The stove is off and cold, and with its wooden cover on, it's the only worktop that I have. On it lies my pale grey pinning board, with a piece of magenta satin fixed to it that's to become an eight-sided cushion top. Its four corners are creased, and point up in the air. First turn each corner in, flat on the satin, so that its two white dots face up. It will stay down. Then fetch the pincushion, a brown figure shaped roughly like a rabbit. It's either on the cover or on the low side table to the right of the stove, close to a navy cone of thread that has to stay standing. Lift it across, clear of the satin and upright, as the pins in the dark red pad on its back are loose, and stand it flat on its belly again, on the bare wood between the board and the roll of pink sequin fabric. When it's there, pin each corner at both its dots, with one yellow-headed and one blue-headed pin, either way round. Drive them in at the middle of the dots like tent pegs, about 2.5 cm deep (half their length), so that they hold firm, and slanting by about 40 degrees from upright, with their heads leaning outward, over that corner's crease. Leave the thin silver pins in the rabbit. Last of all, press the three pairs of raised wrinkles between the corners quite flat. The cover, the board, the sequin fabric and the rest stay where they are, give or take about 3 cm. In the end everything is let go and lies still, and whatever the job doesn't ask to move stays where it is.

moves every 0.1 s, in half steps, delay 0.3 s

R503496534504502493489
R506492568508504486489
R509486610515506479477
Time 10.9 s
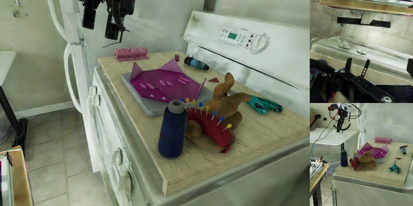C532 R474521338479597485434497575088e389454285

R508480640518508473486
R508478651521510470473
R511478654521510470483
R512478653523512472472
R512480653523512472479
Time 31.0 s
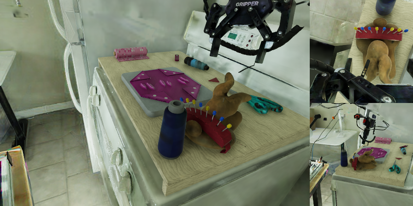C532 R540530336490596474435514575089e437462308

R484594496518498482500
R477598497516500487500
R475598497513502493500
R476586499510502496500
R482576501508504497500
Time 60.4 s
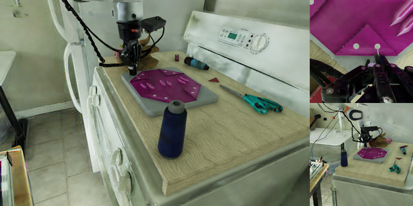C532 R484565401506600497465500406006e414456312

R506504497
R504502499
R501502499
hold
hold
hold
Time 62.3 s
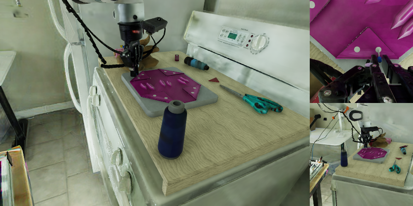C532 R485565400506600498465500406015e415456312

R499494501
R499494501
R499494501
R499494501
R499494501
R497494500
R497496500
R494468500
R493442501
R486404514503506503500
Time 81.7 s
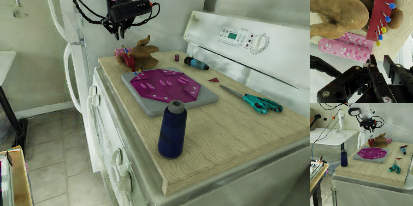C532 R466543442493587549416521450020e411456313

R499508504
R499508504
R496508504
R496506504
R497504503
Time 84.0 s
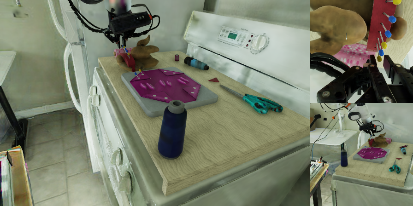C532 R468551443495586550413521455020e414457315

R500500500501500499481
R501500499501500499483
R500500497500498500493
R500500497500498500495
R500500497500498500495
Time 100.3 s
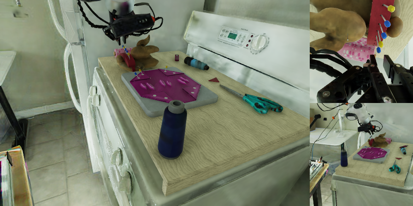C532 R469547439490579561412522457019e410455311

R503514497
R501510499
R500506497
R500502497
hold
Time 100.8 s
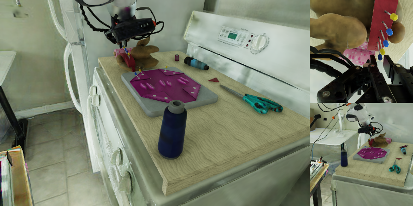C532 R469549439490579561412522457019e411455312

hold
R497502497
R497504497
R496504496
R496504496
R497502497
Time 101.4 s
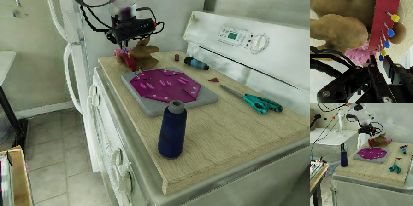C532 R470550439490578561412522458019e412456313

hold
hold
hold
hold
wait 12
R500500500500500503481
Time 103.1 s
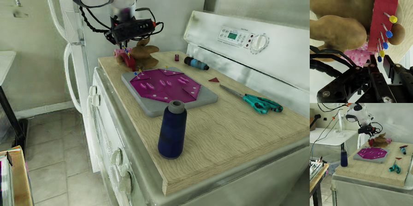C532 R470550439491579561412523458019e411455312

R500500500500500503481
R499500499500500503483
R497500500499498501493
R497500500499498501495
R497500500499498501495
R497500500499498501495
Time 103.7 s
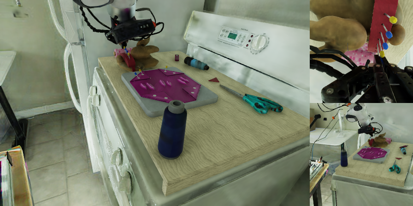C532 R470550438491578561412522458006e411455312

hold
hold
hold
hold
hold
hold
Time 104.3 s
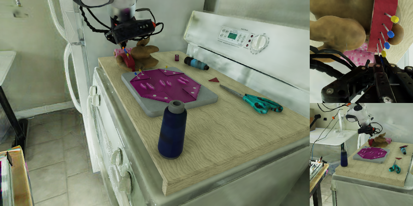C532 R469550438490579561412522458006e411455312

hold
hold
R501488501
R497478500
R494468500
R492460497
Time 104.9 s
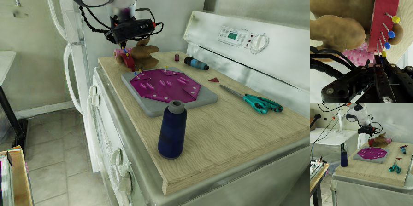C532 R469550438490579561412522457006e411455312

R487440496
R484422493
R511418489493512504495
R541422484483522509495
R572450481476532513495
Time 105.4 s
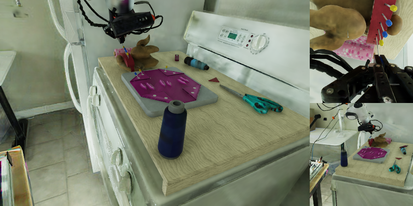C532 R468544439489579561413521456006e409455311

R593474485470538516495
R603494490469540517495
R607506500469540520495
R608510505470542519495
R608510511470542519495
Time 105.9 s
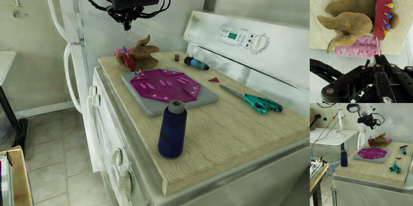C532 R476532434494586551406512468006e409454309

R606508512472542517495
R603506515472542517495
R603506515472544514495
R600506518472544511495
R600516521472544509495
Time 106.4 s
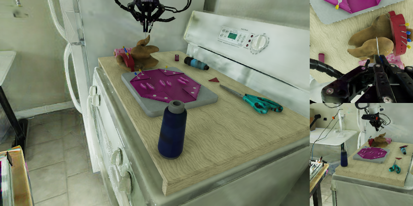C532 R495532429497595532400499493006e421459316

R599524522472544509495
R596552525475538506495
R595576526479534504495
R582598528486524503495
R568608528492518503495
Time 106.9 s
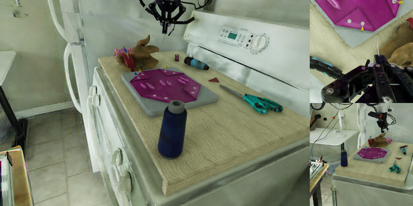C532 R511532425498599514402496520006e435466325

R544598521496510501495
R524584513499506501495
R509562511
R500546508
R494538506
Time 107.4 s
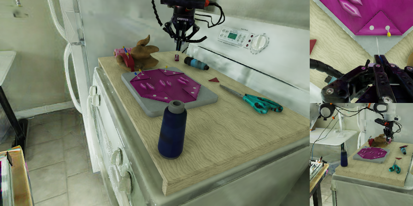C532 R526549424497600501407497536006e446480335

R490536501
R489528503
R489520503
R489512506
R490510507
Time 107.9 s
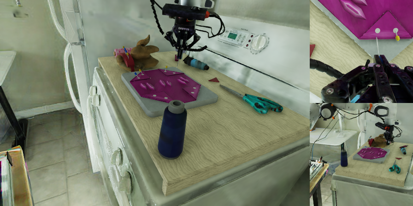C532 R527555423497600500407497537006e448482335

R490510507
R490512507
R490512504
R490510504
R492506503
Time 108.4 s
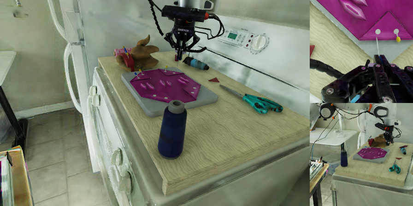C532 R527556423498600501407498537006e447481335

R494502503
R496500504
R499498504
R499498504
hold
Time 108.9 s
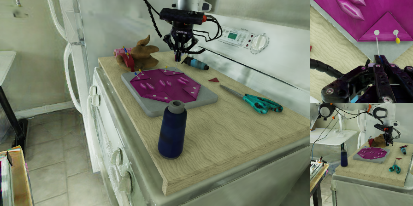C532 R526558423499600502407498537006e446479334

hold
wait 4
R503504497
R503508494
R501512493
R499514493
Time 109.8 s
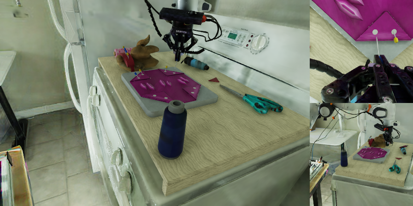C532 R525557423498600503407497537006e446479334

R497512494
R496510496
R497506497
R497504497
R497502497
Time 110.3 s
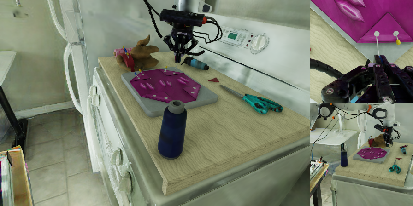C532 R526559423498600502407497538006e446479333

R497502497
R499500496
R499500496
hold
hold
hold
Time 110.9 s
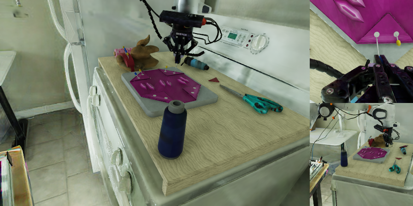C532 R526559423498600503407497538006e446479333

hold
hold
R499504499
R499506496
R497512492
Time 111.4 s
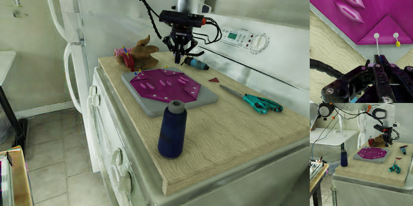C532 R525559422498600503407497537006e446478333

R496516487
R493518484
R491520483
R491520483
R491520480
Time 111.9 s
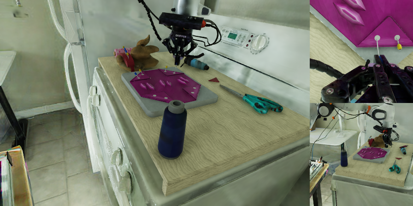C532 R525561421498600503407497537006e446478333

R494516483
R496510487
R497506492
R497502494
R499502496
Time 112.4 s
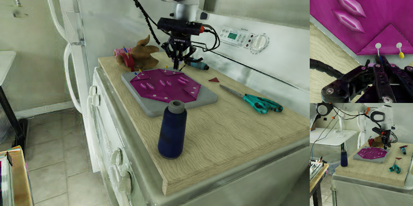C532 R524564419498600503407497537006e445476331

hold
hold
hold
R501500499500500500514
R501500499500500500514
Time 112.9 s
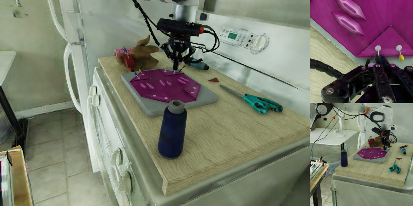C532 R524565418498600503407497537006e444476330

R501500499500500500513
hold
R500496503
R499496504
R499498504
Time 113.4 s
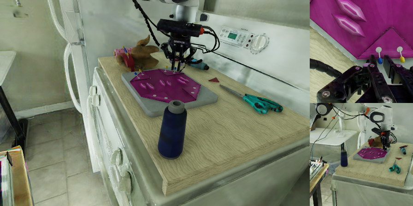C532 R524565418498600503407497537020e445476330

hold
hold
hold
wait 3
R503472500
R504444499
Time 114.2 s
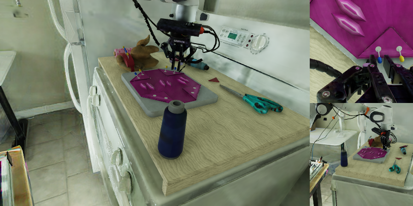C532 R524565418498600503407497537020e444475330

R492420497497522500500
R477406494493542501500
R465422493489564500500
R456442493487576499500
R453466493487584499500
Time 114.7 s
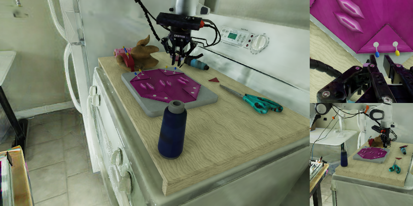C532 R523559418499600504409497541020e443474330

R452482489486586497500
R453492485486588497500
R452496480484588496500
R453496479484588493500
R453496476484588493500
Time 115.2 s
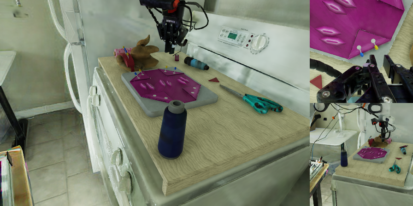C532 R515549420500600500436500577020e437470329

R455496475484588490500
R456496473483588489500
R457494475484588487500
R457494475483588486500
R459492476484588485500
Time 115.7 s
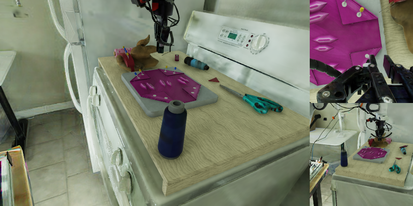C532 R507549420500600495479505598020e432468330

R459492476484588485500
R459490476486588483500
R462490476484588482500
R462488476484588482500
R460488478486586480500
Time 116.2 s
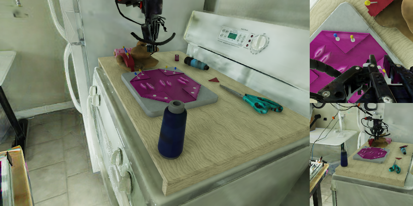C532 R499548419502599489533510594020e428466330

R462486479484586479500
R460486480484586479500
R457484480484586479500
R456484482486586477500
R450488482486580477500
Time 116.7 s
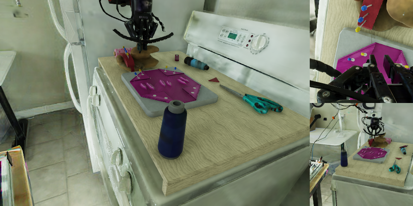C532 R490547418502598482580509559020e424464330

R443492483486576477500
R458508486489554483500
R474520489491534486500
R494518486493518490500
R506510489494510492500
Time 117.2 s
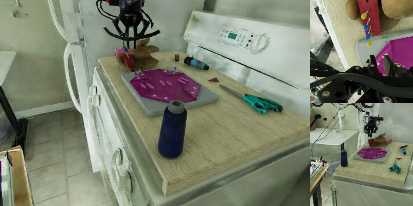C532 R479546418501597476599502514020e421464330

R510502493496506493500
R511498497497506492500
R510496499497504492500
R510496499497504492500
R507496499497502494500
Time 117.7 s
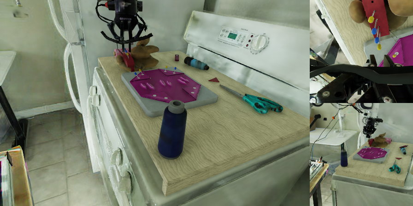C532 R476549417501596473600500505020e420464330

R506498500
R504498501
hold
hold
hold
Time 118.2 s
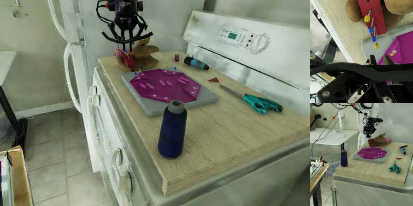C532 R477549416504596472600497503020e419464330

hold
R497506508500502500500
R494514511
R493516513500504500500
R494522514
R499524516
R499524516
R501524516
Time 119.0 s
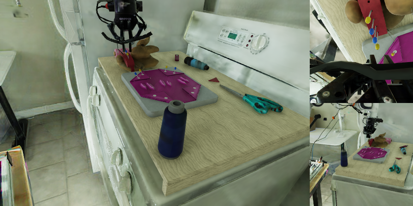C532 R477549417504596471600497502020e419464331

R501524516
R501518516
R501514513
R500510511
R501508510
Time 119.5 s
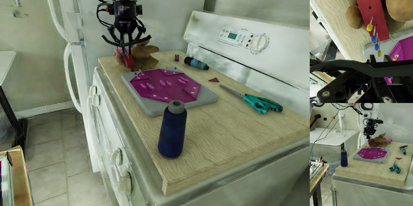C532 R476552418504596471600496501020e420465332

R501506510
R501506510
R501506510
R500506508
R500504506
R499502504
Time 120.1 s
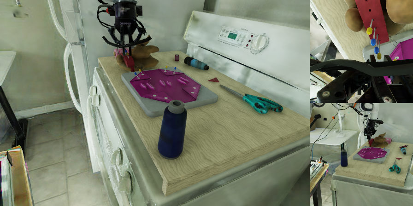C532 R476553419504596471600496501020e420465333

hold
hold
R496498499
R496500499
R496500499
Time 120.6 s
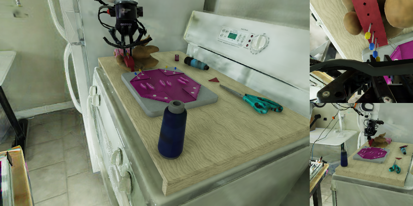C532 R477554420504596471600496501020e420466334

R497500497
hold
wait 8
R497498497500500500481
R497498497500500500481
R497498497500500500483
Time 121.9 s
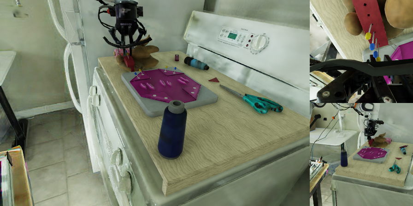C532 R477554420503596472600497501020e420466334

R499498496500500500493
R499498496500500500495
R499498496500500500495
R499500496500500500495
R499500499
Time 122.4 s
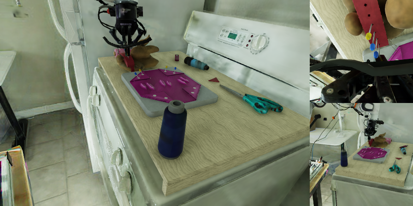C532 R477554420503596472600497501006e420466334

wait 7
R500490494
R499482490
R499472484
R497464477
R498444467
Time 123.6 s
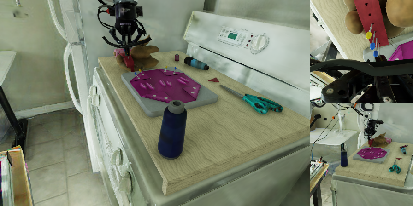C532 R476553419503596472600497501006e420465333

R498428459
R532440448500482506495
R568458440503466508495
R596486435504452510495
R613506434504446510495
